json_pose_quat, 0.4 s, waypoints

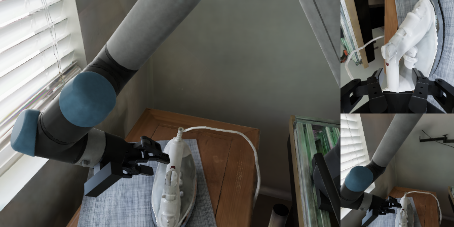R 412 41 137, -60 -52 -61, 66 12 -74, 50. Camera 245 485 621, 23 -78 -58, -96 -28 0
{"arm": {"position": [0.412, 0.041, 0.137], "rotation": [0.111, -0.510, -0.738, 0.427], "gripper": 0.050}}

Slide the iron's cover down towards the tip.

{"arm": {"position": [0.424, 0.062, 0.144], "rotation": [0.090, -0.548, -0.746, 0.368], "gripper": 0.051}}
